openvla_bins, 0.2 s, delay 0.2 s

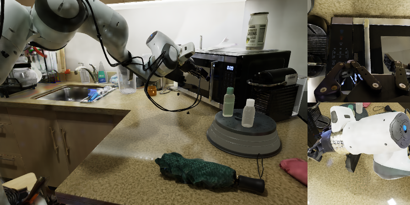R 248 -123 930, 75 41 51, -43 -29 86, 60. Camera 392, -3 -94 -33

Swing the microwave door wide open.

134 127 131 128 128 128 174
